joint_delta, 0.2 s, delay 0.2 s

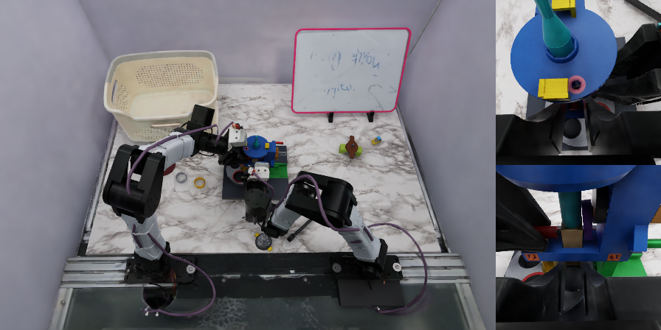R joints 67 128 48 77 67 3, 314 19 61, 100 -3 -3, -3 -100 -1, 20. L joints -21 103 62 -13 60 53, 332 50 107, -2 -91 -41, -100 4 -6, 24. Camera -168 55 940, 49 -1 -87, -1 -100 1

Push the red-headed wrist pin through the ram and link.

R500500500500500500495 L505500497503507501499
